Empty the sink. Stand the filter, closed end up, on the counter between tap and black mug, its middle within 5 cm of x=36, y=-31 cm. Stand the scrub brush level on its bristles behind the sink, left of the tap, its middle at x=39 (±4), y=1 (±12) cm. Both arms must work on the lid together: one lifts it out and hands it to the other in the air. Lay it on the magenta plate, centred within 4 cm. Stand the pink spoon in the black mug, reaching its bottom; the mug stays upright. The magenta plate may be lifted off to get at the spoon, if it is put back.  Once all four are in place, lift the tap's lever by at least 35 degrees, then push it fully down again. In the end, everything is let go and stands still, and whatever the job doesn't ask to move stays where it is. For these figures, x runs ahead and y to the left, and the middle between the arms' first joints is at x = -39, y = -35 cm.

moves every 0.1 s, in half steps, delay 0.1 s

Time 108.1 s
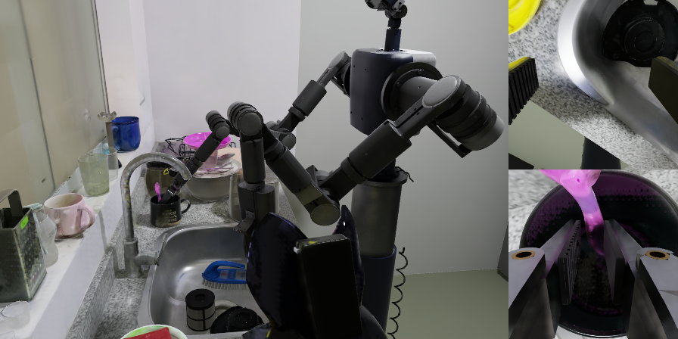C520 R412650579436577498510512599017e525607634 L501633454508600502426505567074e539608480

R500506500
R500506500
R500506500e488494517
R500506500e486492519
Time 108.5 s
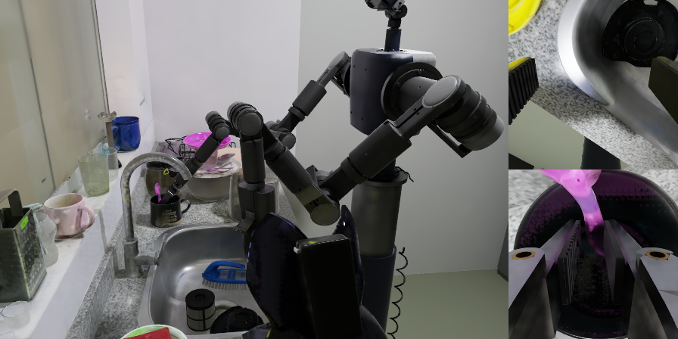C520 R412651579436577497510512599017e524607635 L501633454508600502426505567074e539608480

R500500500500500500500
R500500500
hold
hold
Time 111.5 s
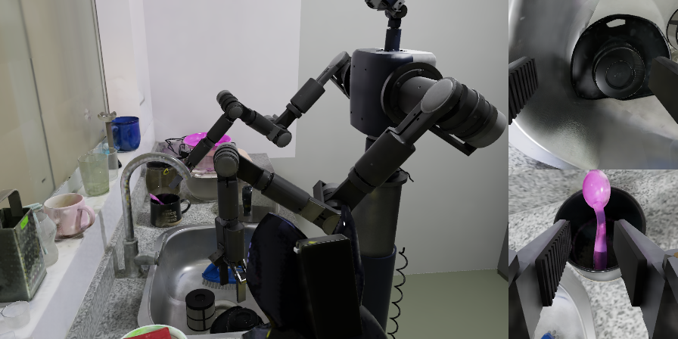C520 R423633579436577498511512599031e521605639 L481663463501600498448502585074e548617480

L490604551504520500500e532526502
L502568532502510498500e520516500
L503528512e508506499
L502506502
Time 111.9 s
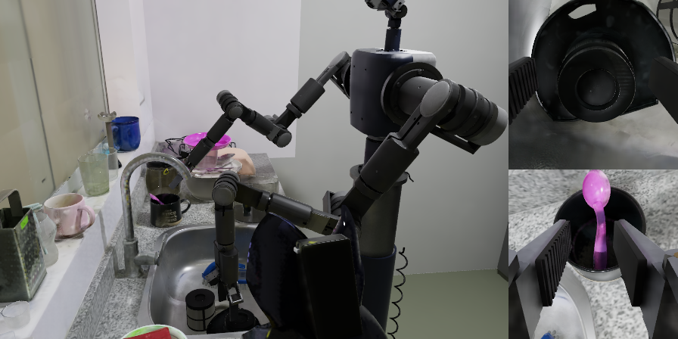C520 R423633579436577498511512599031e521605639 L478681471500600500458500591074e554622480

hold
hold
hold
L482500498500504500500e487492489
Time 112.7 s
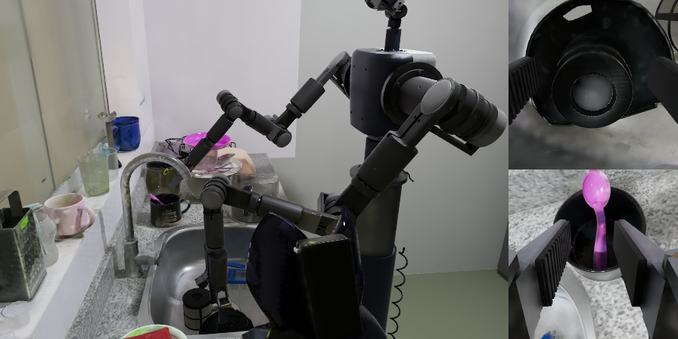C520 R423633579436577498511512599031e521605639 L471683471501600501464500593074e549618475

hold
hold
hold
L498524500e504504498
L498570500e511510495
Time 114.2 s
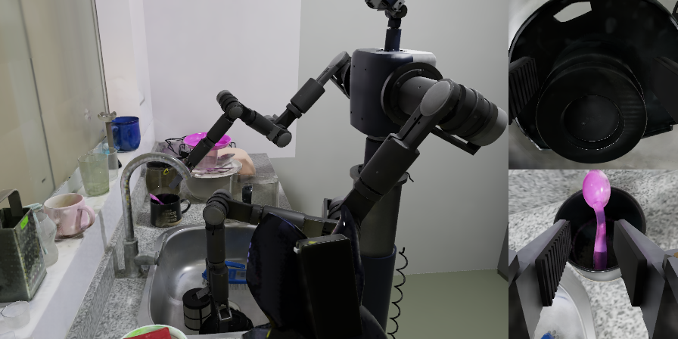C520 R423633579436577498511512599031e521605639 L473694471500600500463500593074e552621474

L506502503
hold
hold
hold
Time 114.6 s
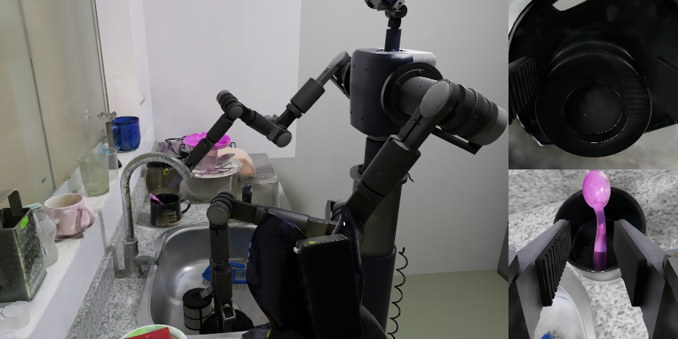C520 R423633579436577498511512599031e521605639 L474694472500600500464500593074e554622474

L500500500500500500480
L500500500500500500480
L500500500500500500483
L500500500500500500483
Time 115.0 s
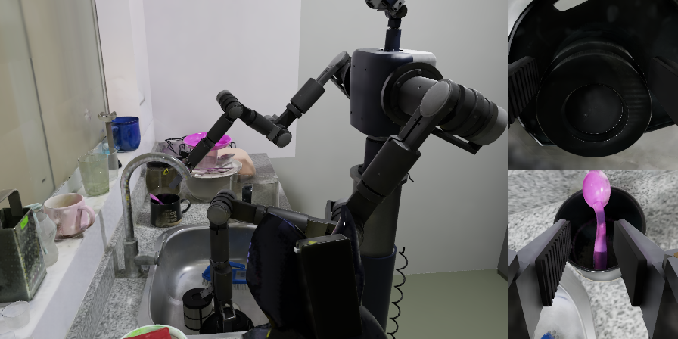C520 R423633579436577498511512599031e521605639 L474694472500600500464500593073e553622475

L500500500500500500483
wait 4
L500454500
L500406500
L495390509502504502490
L496390518502508504490e472478479
L498398538500516504490e472478477
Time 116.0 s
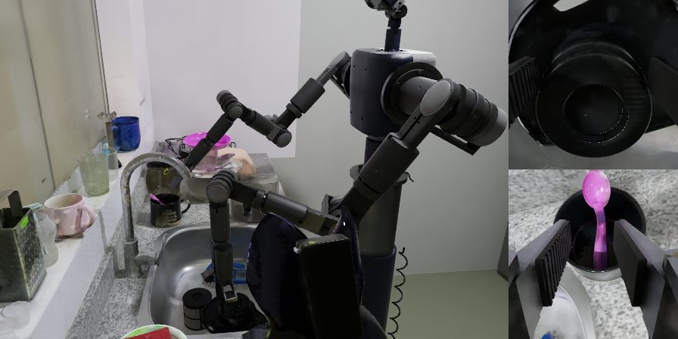C520 R423633579436577498511512599031e521605639 L476677474501600501465500594073e550619475

L501404548498526504490
L505410561500528502490
L504412569500530502490
L504412571502530502490e463464504
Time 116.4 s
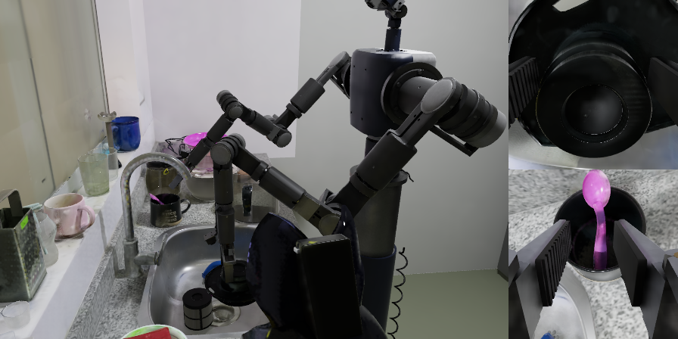C520 R423633579436577498511512599031e521605639 L477657484501600500482501598073e544614475

L504410573502530502490e460458500
L497408560498530504490
L491406561500528504490
L483402562502526502490
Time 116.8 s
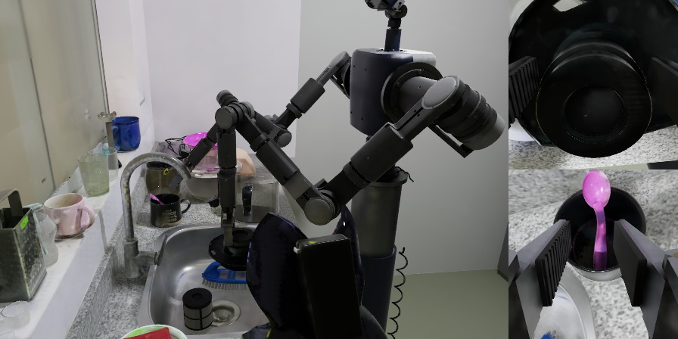C520 R423633579436577498511512599031e521605639 L478638498500600500504500600073e536605478

L477402558500524502490e445416504
L470400551500520504490e443406492
L462398538498520504490
L459398542500518502490
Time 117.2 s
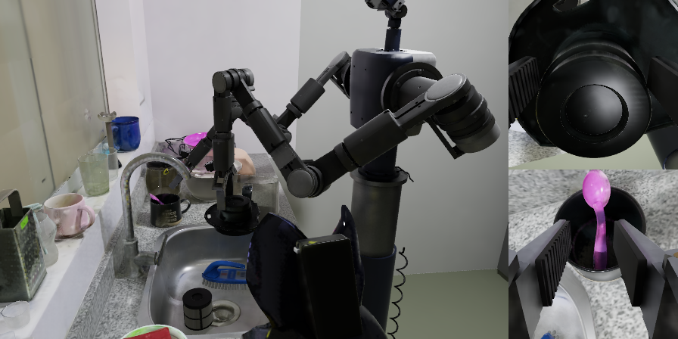C520 R423633579436577498511512599031e521605639 L474619510500600501522499597073e525588481

L459396546500518502490
L477438528500510502490e474426495
L493478507e490472483
L497498494
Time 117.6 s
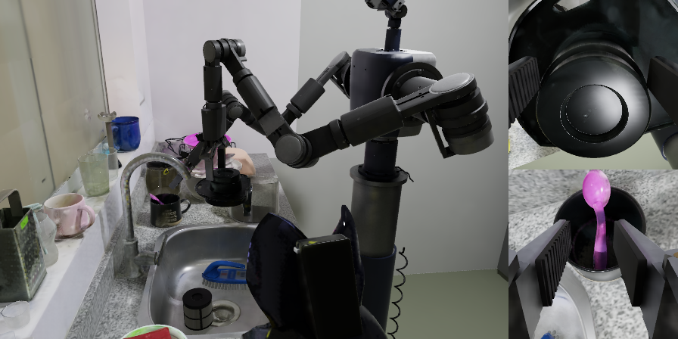C520 R423633579436577498511512599031e521605639 L468603518499600501532499595073e519571484

hold
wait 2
R500496498500498502500e500500502
R496486496503496506500e498498504
R493472491509496513500e492492503
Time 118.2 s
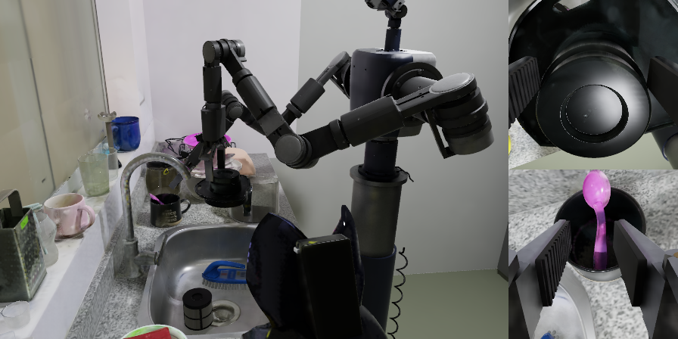C520 R424633579435576498510511599031e520605640 L468603517499600501532499595072e518571483

R490458483512492517500e487486505
R489444475515488524500e485482506
R489430469517486530500e483480508
R492420463520484534500e479474512
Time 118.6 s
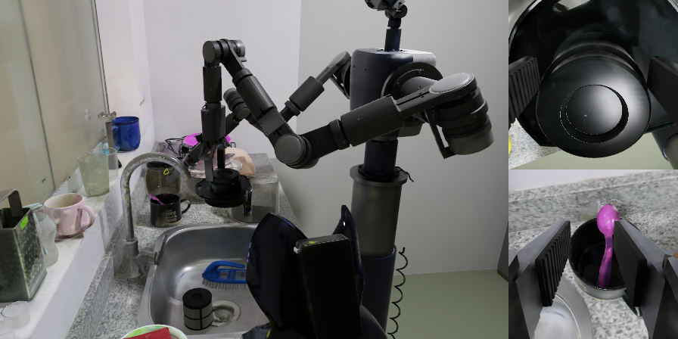C520 R422624575425566500502503600031e518602641 L468603517499600501532499595072e518571483

R497412457524482539500e474470513
R504408450523480543500e474466515
R514404443525476547500e472462517
R525404438529474548500e470458519
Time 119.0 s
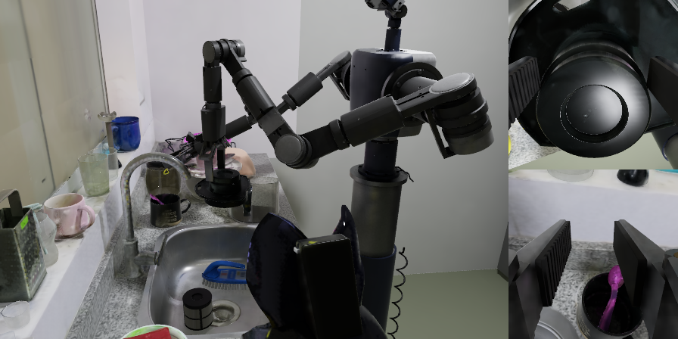C520 R421605566409540497490485598031e513596644 L468603517499600501532499595072e518571483

R535408436529472550500e470454519
R548416433528470551500e469450523
R560428434532468552500e467444524
R570442435533466550500e469440525
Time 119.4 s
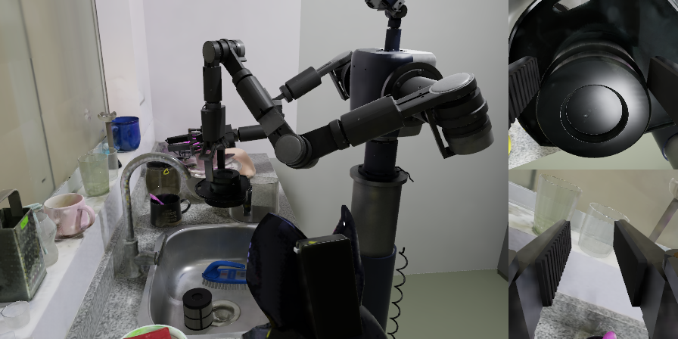C520 R430587552402506482481459589031e507587648 L468603517499600501532499595072e518571483

R577460440533466548500e471438525
R584482449535464546500e473436525
R587500459535464544500e473432527
R586516473536466542500e477430526
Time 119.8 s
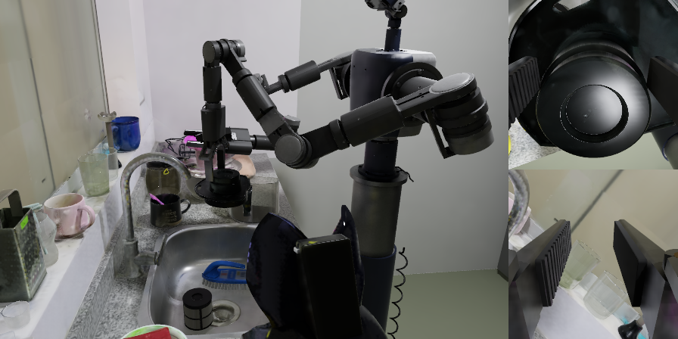C520 R447579540413480455479432570031e501574654 L468603517499600501532499595072e518571483

R582530485536466538500e479428524
R576544501537466532500e483428526
R565554513537470530500e485430525
R557560527535472526500e490434521
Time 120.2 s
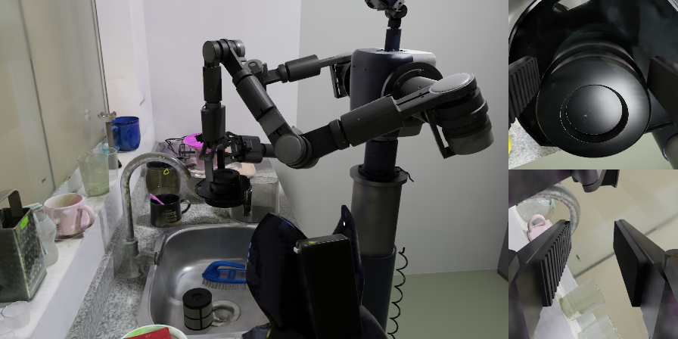C520 R464586537435474429486412545031e497560659 L468603517499600501532499595072e518571483

R550564536534474522500e492436519
R539560545532478520500e494440515
R531558548530482517500e496446514
R523550549527484513500e499452512
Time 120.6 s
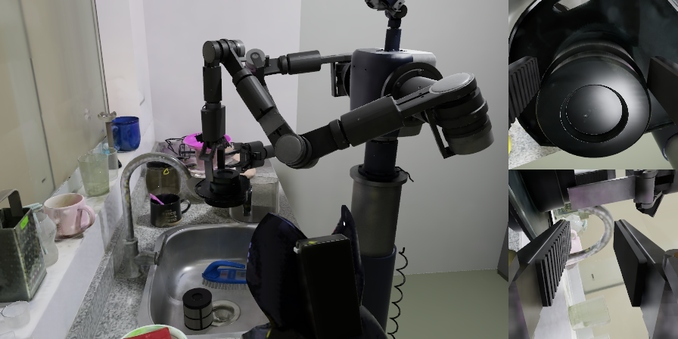C520 R475599545453485413495402520031e495547662 L468603517499600501532499595072e518571483

R517544546523486511500e501458510
R512534540517490508500e501468508
R507524529511494505500e501478506
R502514518508498503500e500486502
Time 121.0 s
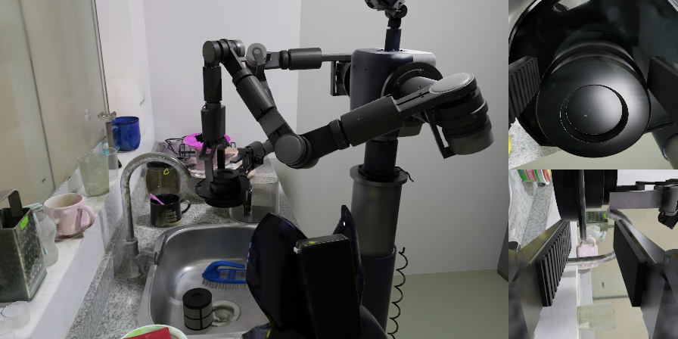C520 R478608553462495408500400505031e495539664 L468603517499600501532499595072e518571483

R501504506e500492502
hold
hold
hold
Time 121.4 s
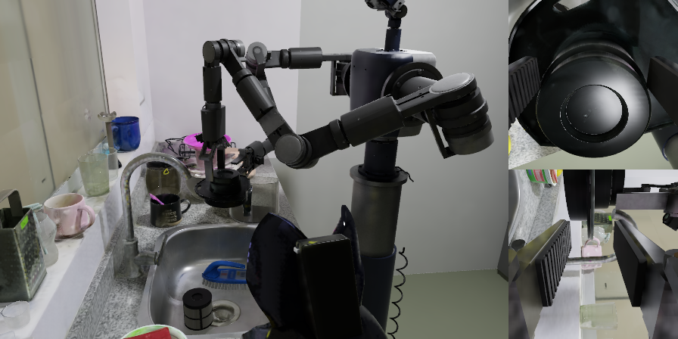C520 R479609555463497407501400503031e495538663 L468603517499600501532499595072e518571483

hold
R506502462e501508474
R524506394e503524424
R536502379e506526412
R529500435e505514452
R512498481
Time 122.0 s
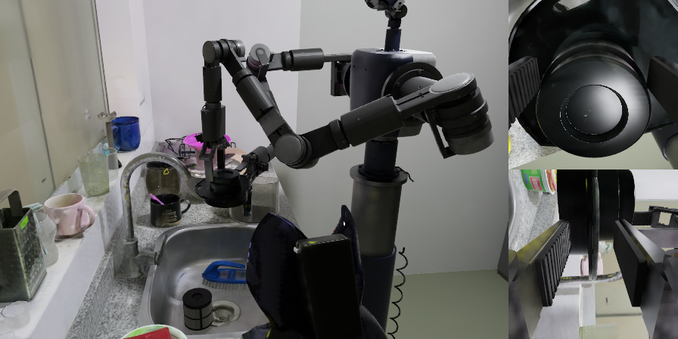C520 R483609538463497407501400503031e496541653 L468603517499600501532499595072e518571483

hold
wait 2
R500500500500500500494
R500500500500500500494
R502500500500500500488
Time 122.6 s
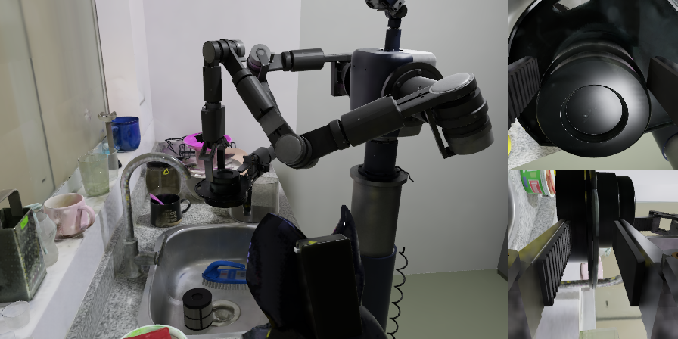C520 R483609537463497407501400503028e496541652 L468603517499600501532499595072e518571483

R500500500500500500488
R500500500500500500488
R500500500500500500491
R500500500500500500493
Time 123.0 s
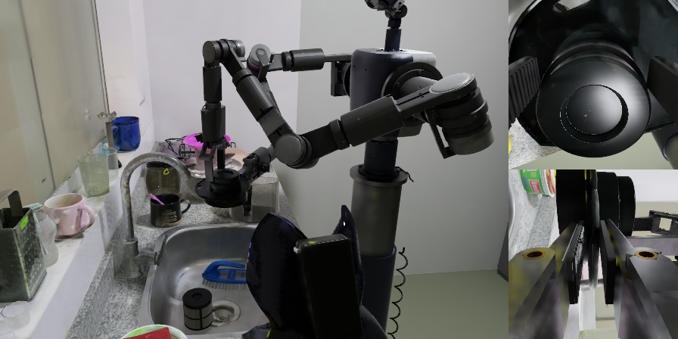C520 R483610537463497407501400503009e496541652 L468603517499600501532499595072e518571483

R500500500500500500495
hold
hold
hold
R500500500500500500504
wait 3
L502500500500500500514
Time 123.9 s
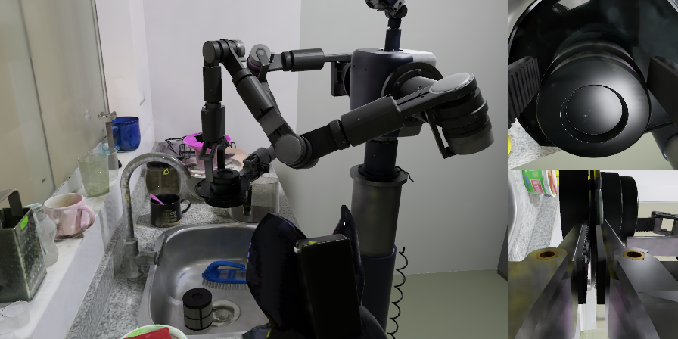C520 R483610537463498407501400502004e496541652 L468603517499600501532499595072e518571483

hold
hold
hold
hold
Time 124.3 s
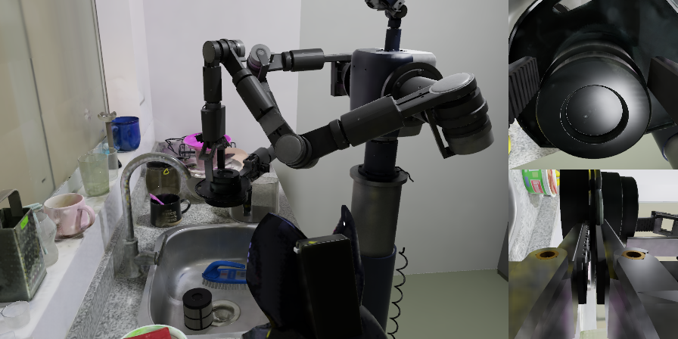C520 R484610537463498407501400502004e496541652 L468603517499600501531499595073e518570483

L498472500
L496446502
L515444506
L536450506e493478487
L545458507e494484481
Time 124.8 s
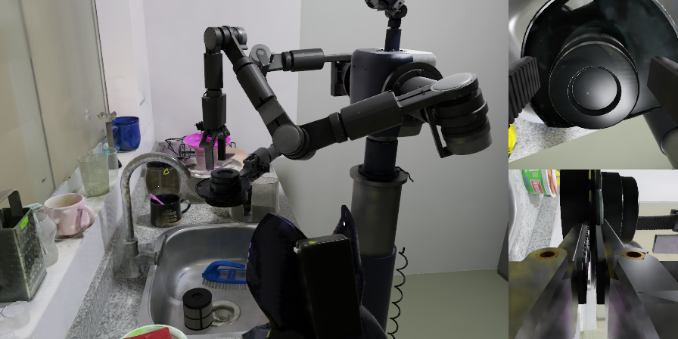C520 R484610537463498407501400502004e496541652 L470594518499600501531499595073e517565484

L547462497
L528480499
L506496503
hold
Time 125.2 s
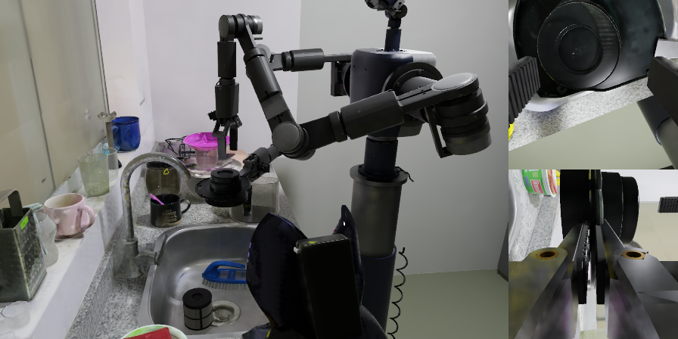C520 R484610537463498407501400502004e496541652 L477588518498600501532500595073e517563482

hold
R487494513500500502500e499492510
R452478551499502506500e498472536
R408456602501506512500e498444570
R374432653500508518500e505420603
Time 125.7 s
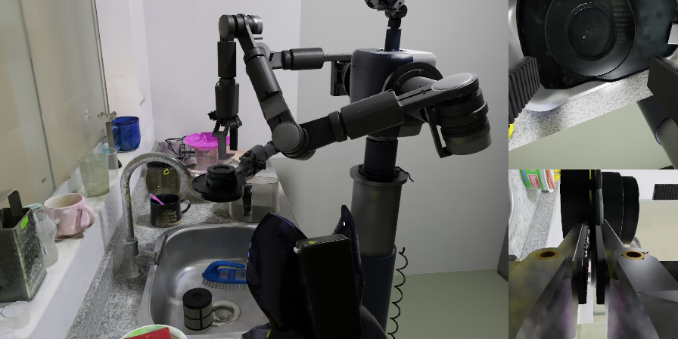C520 R478607544463496407503400503004e496537658 L477588518498600501532500595073e517563482

R363408696502510518500e520402629
R371392733504512517500e542388650
R394382764504512515500e564388662
R431384774503512508500e590396665
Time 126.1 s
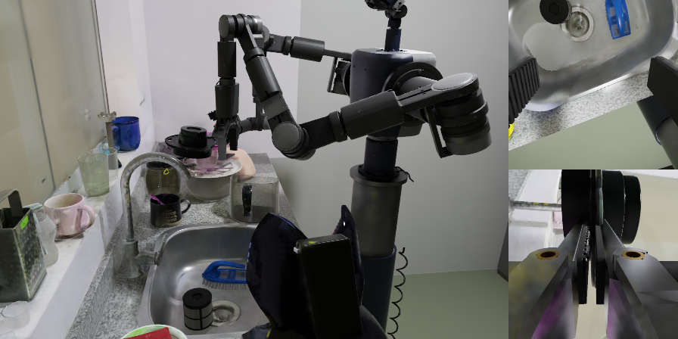C520 R453588586459493409514401502004e502517684 L477588518498600501532500595073e517563482

R469392776502514502500e610410663
R503414762500514496500e626432653
R534438733499514492500e630454635
R552458697495512489500e624474615
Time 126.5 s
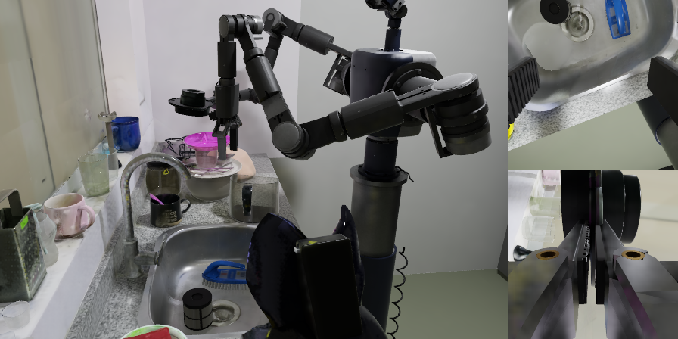C520 R450568639453494412512401500004e523501715 L477588518498600501532500595073e517563482

R557478657493510487500e608490593
R548490610495508489500e583498566
R529494564497506494500e550502536
R511496525e521502514
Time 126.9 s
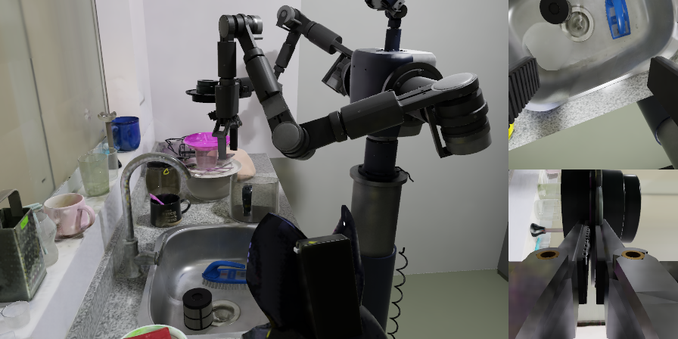C520 R461565668448496415503400503004e543498733 L477588518498600501532500595073e517563482

R501498506
hold
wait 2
R498508498e492508501
R494532497e474524499
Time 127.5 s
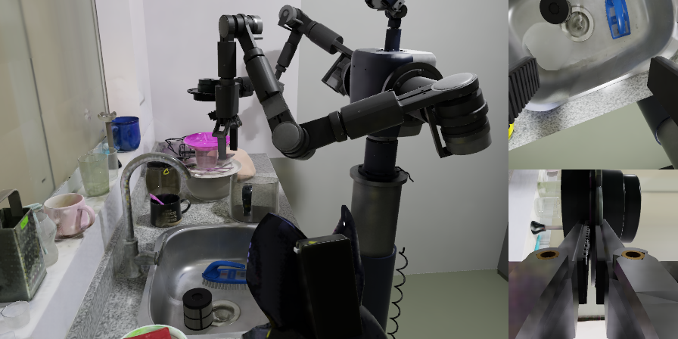C520 R462564669447496415503400504004e544498734 L477588518498600501532500595073e517563482

R491562495500498500500e452548497
R491592495e438568497
R494610497e436584497
R500620500e438594495
